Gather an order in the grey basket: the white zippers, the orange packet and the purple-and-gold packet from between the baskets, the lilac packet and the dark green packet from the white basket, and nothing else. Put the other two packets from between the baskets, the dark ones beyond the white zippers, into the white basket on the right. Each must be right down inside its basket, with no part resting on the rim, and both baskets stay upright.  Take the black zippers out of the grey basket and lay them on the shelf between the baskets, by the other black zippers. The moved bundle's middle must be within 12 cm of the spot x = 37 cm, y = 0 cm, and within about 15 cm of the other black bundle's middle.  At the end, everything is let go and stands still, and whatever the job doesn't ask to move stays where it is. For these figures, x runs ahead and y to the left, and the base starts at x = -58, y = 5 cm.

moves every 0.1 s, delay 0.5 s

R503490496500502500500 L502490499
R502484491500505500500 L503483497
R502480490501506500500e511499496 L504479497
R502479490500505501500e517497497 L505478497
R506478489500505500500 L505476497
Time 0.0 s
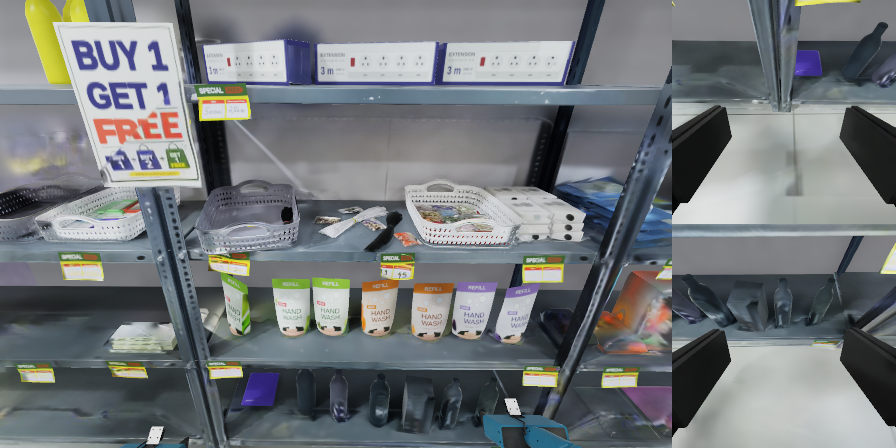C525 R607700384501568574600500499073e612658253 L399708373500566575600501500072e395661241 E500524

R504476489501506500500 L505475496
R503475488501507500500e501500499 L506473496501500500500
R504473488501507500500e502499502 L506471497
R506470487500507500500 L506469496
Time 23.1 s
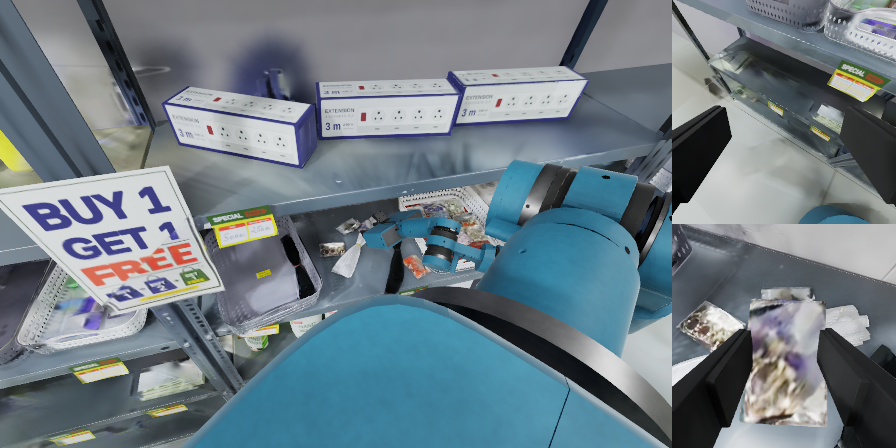C546 R521671412454564561579499561041e620634327 L357665261442562552567500574072e375636154 E451546

R494497498500500501490
R489494497501500502490
R487493497502500502490
R488494496
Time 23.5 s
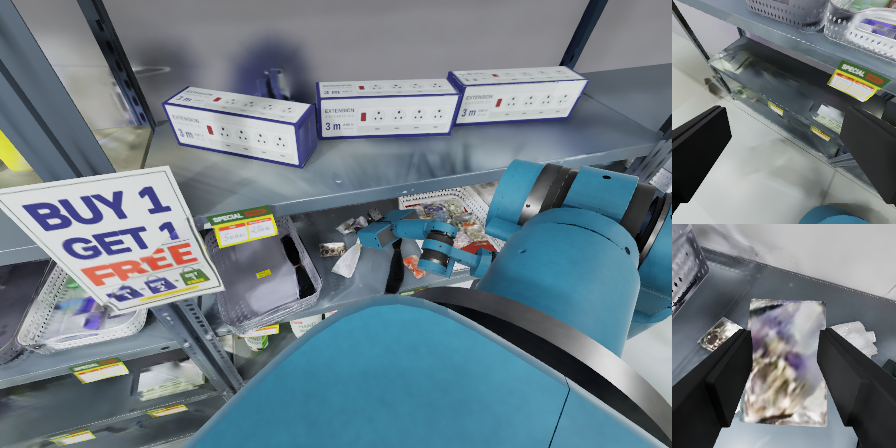C546 R519670412453562562579499561041e618636325 L357665261442562552567500574072e375636154 E451546

R487495496501499501490
R486495496
R487497495501500501490
R487496496
R486497495
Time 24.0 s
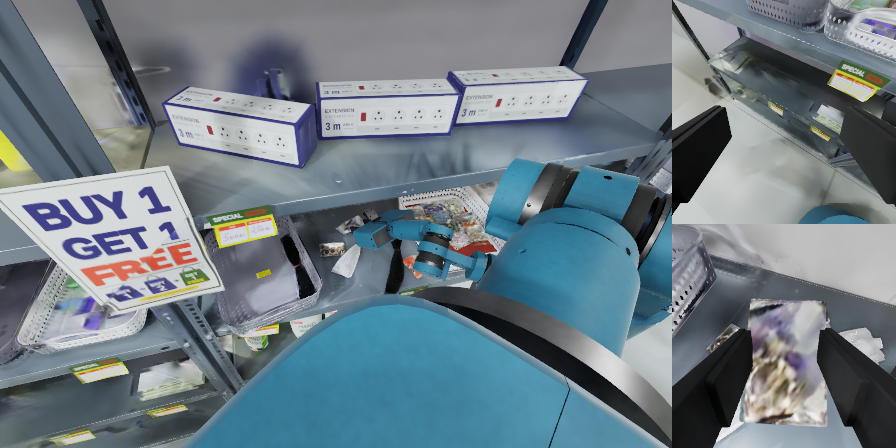C546 R515668411452561563579500561041e615638324 L357665261442562552567500574072e375636154 E451546

R486498495
R486498495
R486498495
R486498495
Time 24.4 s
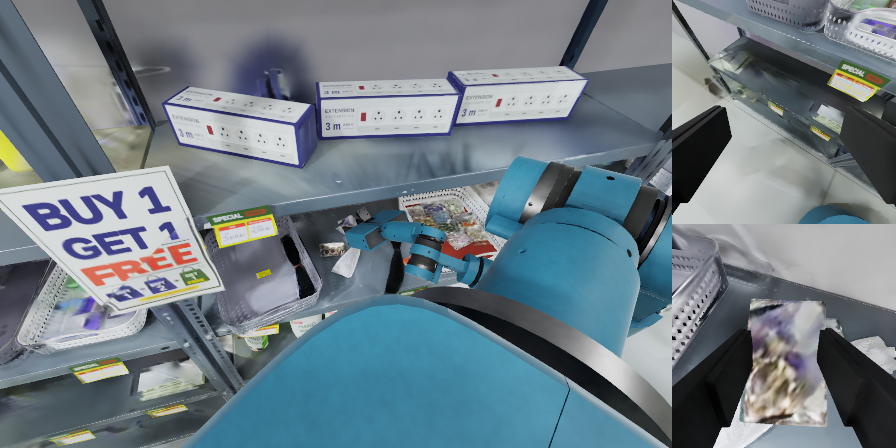C546 R509666409451559564579500561041e610641324 L357665261442562552567500574072e375636154 E451546

R487498495499500501490
R487498495
R487498495499500500490
R487498494499501499490
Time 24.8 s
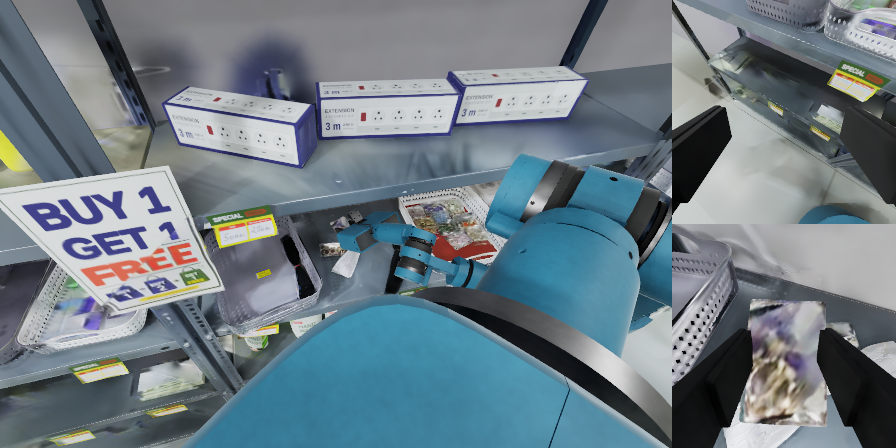C546 R503666407451559564579500561041e605644324 L357665261442562552567500574072e375636154 E451546

R486498494
R485497494499500500490
R487498494498500499490
R487497494498501499490
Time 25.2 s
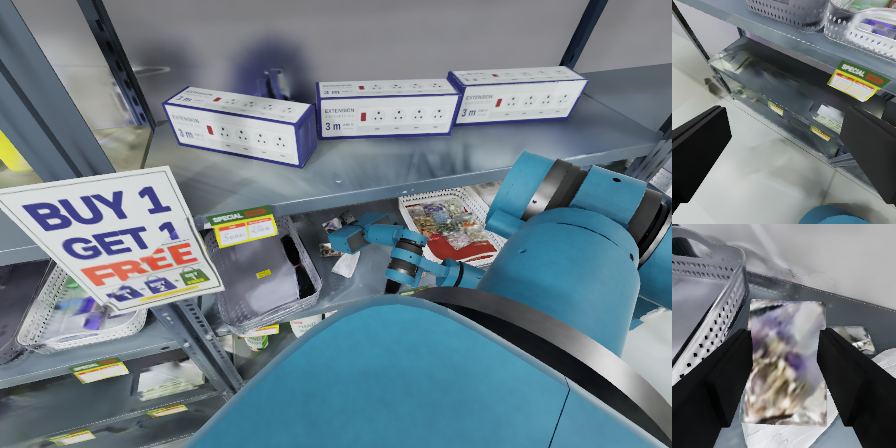C546 R499665405450559563579501561041e600646325 L357665261442562552567500574072e375636154 E451546

R486497493
R486497493498501499490
R487497494
R486496494498501499490
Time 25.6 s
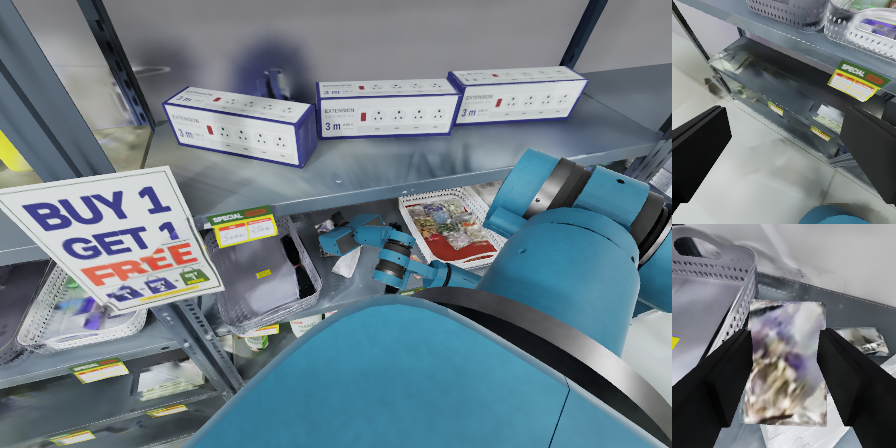C546 R493665402452562563580501560041e592648326 L357665261442562552567500574072e375636154 E451546

R487498493497501498490
R486497493497501498490
R487497493498502499490
R487497492498502499490
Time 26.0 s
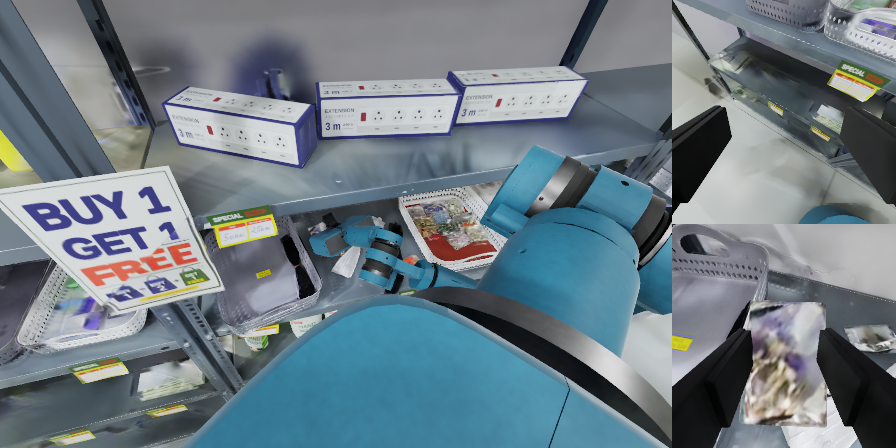C546 R488664400454564562581501559041e585650327 L357665261442562552567500574072e375636154 E451546

R488498492497501498490
R487496493497501498490
R487496493497502498490e471501497
R487498492496502498490e472501495
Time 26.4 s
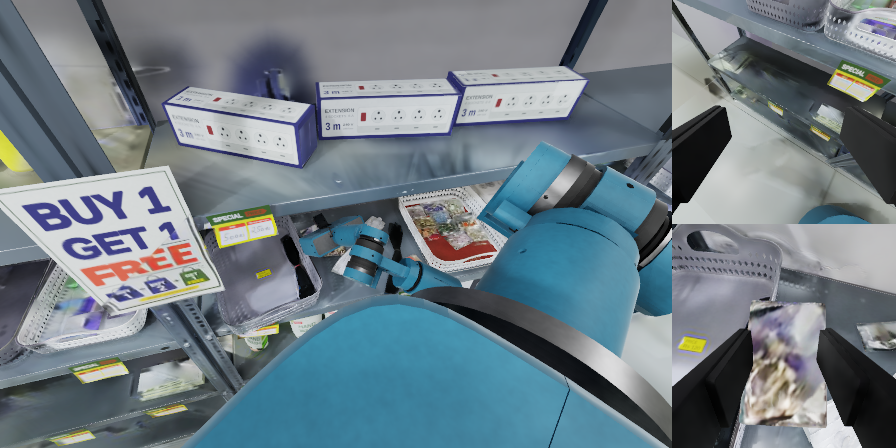C546 R482663397457568560582501557041e574651328 L357665261442562552567500574072e375636154 E451546

R487500491496502498490
R487501492497501498490
R487501492497501498490
R488503493497502499490
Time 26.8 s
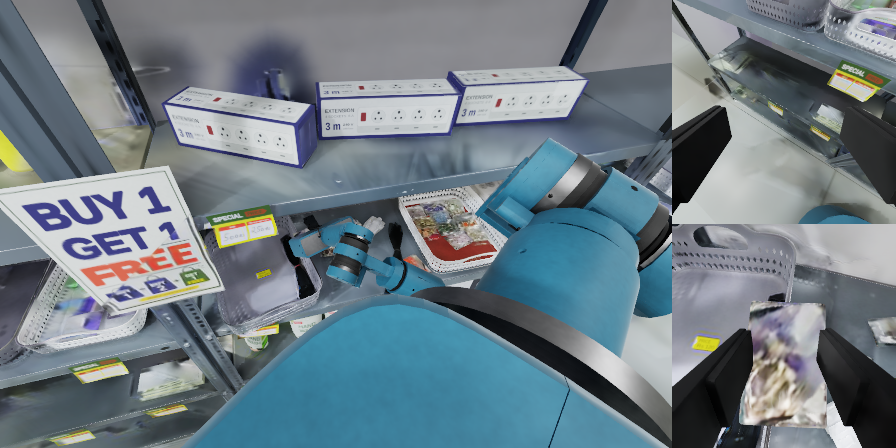C546 R478663394461571558584501555041e566652329 L357665261442562552567500574072e375636154 E451546

R488504493498501499490
R489506493498501498490
R489506493497501499490
R490507493498501499490
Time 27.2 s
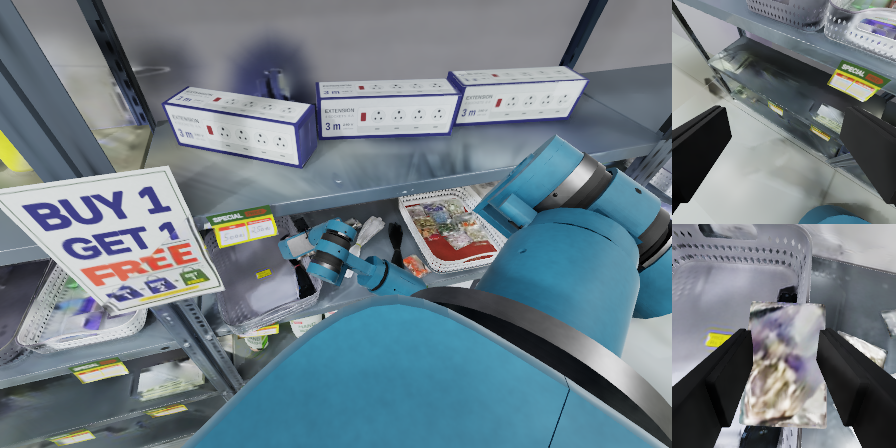C546 R474663391465576555585501552041e556652328 L357665261442562552567500574072e375636154 E451546

R491508494498501499490
R491509494
R491508494498501499490
R492509494
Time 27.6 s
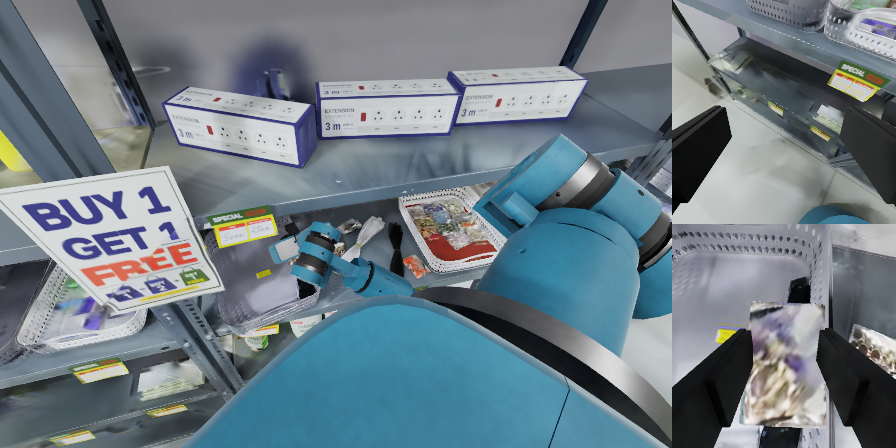C546 R469666388468578553586501550041e550651327 L357665261442562552567500574072e375636154 E451546

R491510495
R492511495499501499490
R493511495e498498504
R493510495e501499506
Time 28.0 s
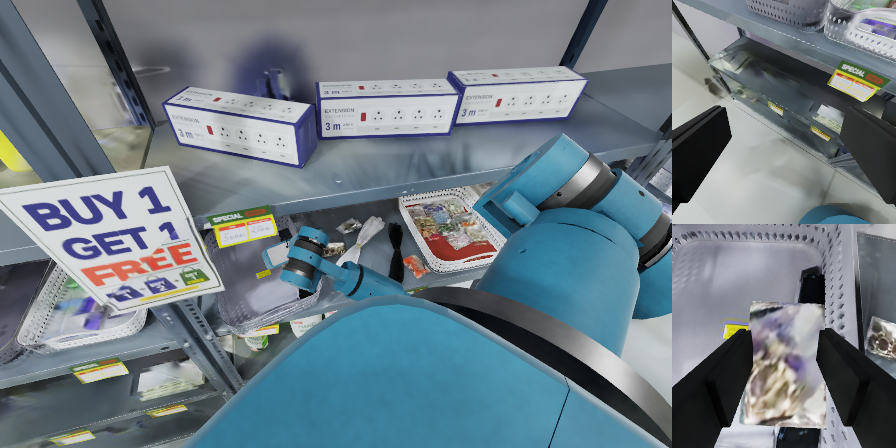C546 R465670385470581551587502549041e546651325 L357665261442562552567500574072e375636154 E451546

R494511497499500499490
R494512496
R494511496
R494512496
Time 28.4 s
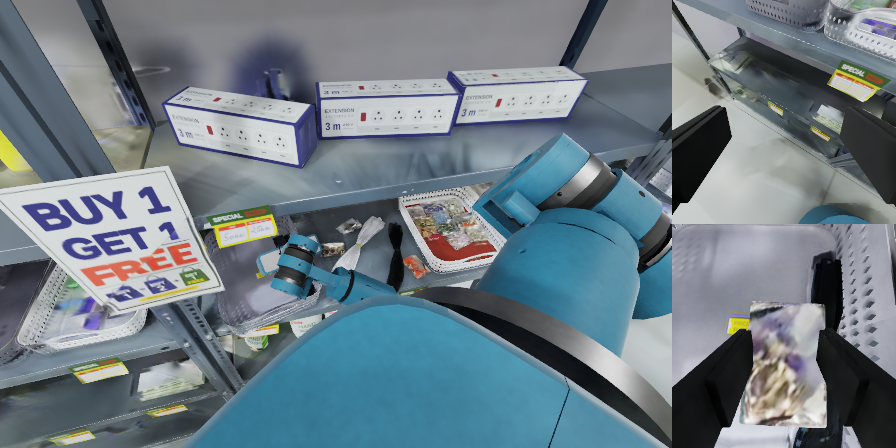C546 R460674382471582550588502548041e544651324 L357665261442562552567500574072e375636154 E451546

R494512497
R494512497e501499505
R495512496e501499506
R496510498
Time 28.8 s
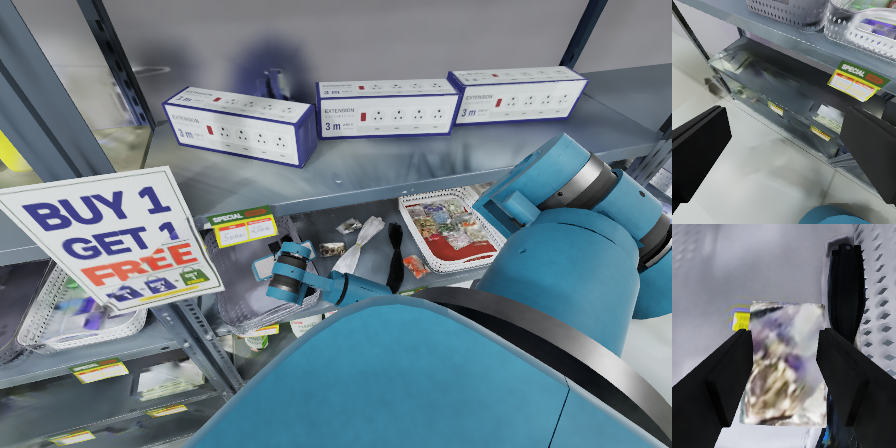C546 R458679382472582549588502548041e544650325 L357665261442562552567500574072e375636154 E451546

R496509498499500500490
R498505498499500500520
R500502499500500499520
R500500500500500500513
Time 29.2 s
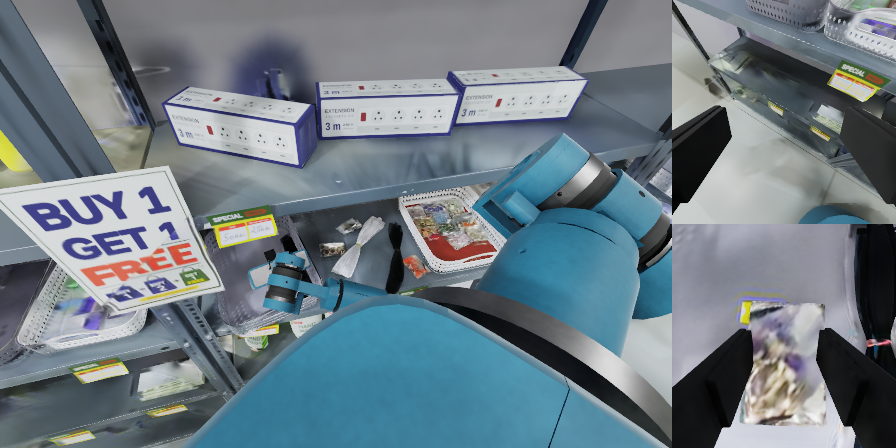C546 R455684380471582549588502548041e544650324 L357665261442562552567500574072e375636154 E451546

hold
hold
hold
R505491503501503500500
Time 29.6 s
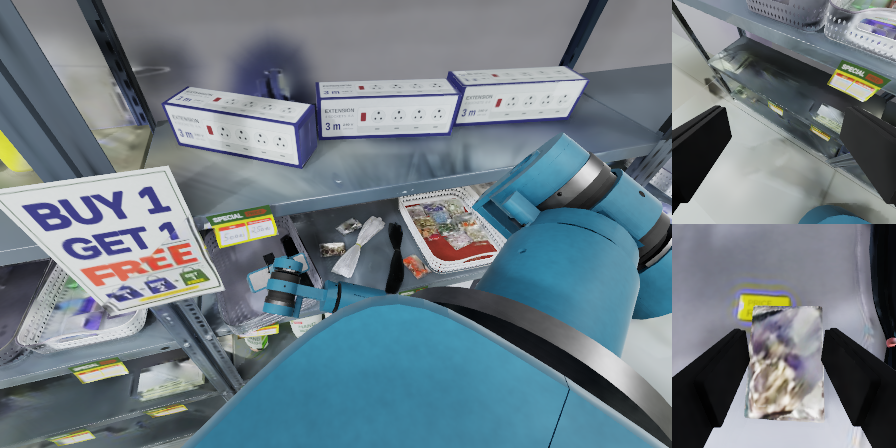C546 R455687380472583549588502548053e544650325 L357665261442562552567500574072e375636154 E451546

R509483506502505501500
R516471509503508502500
R522462513504511502500
R525462515505513502496e496497509
R528464517505514501500e496496511
R517479511503508500500
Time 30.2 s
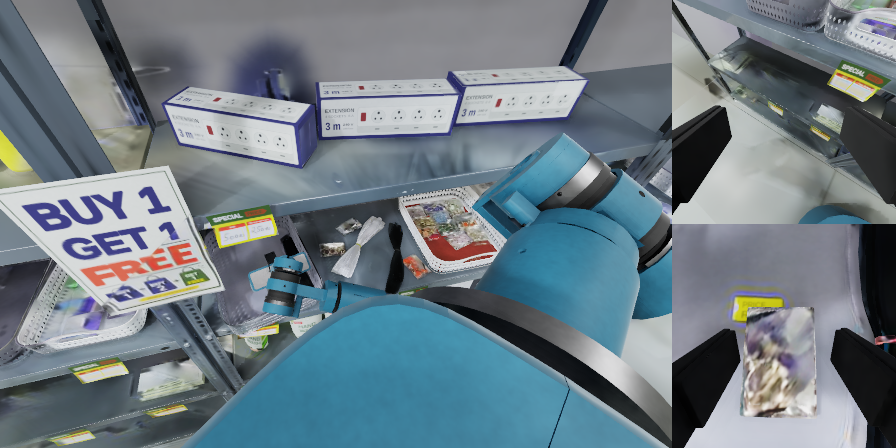C546 R457684381473582551590502544060e544650325 L357665261442562552567500574072e375636154 E451546

R503494503
hold
hold
R504497502500502501493
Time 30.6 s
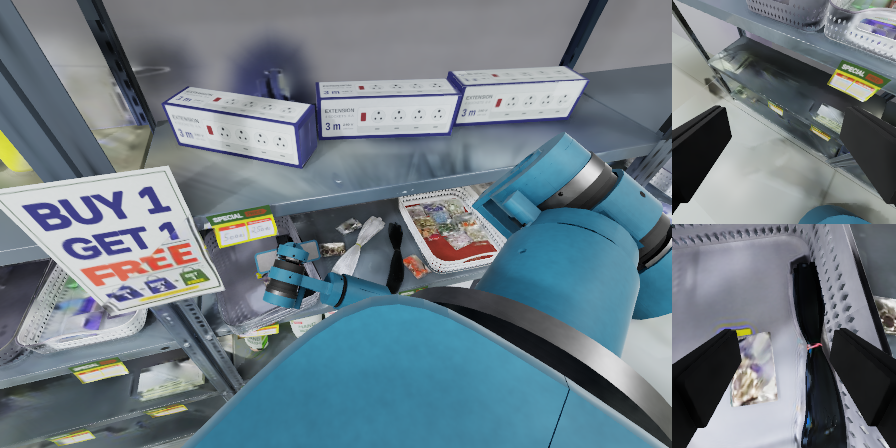C546 R466670385481578559596501529058e543650326 L357665261442562552567500574072e375636154 E451546

R509494505500504501493
R511493506501505500500
R511493506501505500500
R511497507501505500494
R512500507500505500494
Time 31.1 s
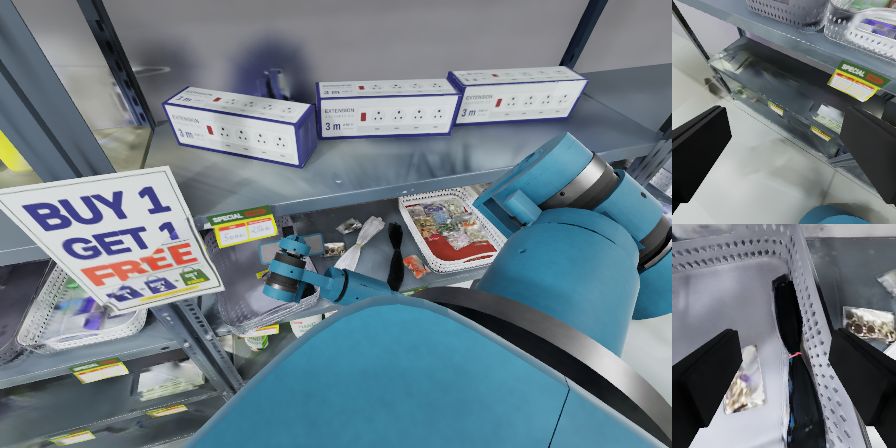C546 R469666388484577562597502524054e542649327 L357665261442562552567500574072e375636154 E451546

R512500507500505500500
R512502507500505500493e506500506
R512504506500505500493e507500505
R513504507501505500500
